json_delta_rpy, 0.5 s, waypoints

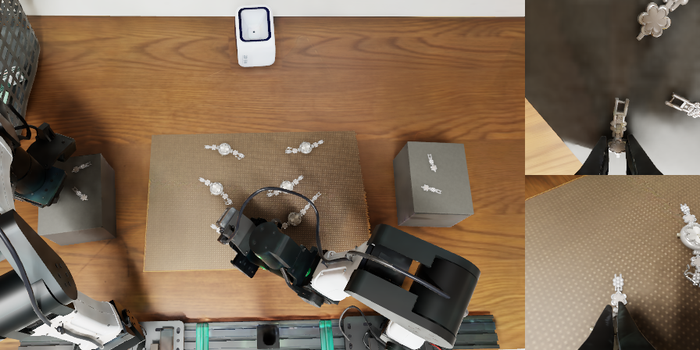R 198 71 27, 45 68 -57, 84 -55 1, 3. L 257 394 113, -3 0 -100, -33 -94 1, 11. Camera -8 32 903, 36 -4 -93, -3 -100 3

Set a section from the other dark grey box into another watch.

{"right": {"position": {"x": -0.1, "y": -0.1, "z": -0.1}, "grip": 0.02}, "left": {"position": {"x": 5.8, "y": 3.4, "z": 10.8}, "rotation": {"roll": 0.1, "pitch": -1.0, "yaw": 0.4}, "grip": 0.08}}
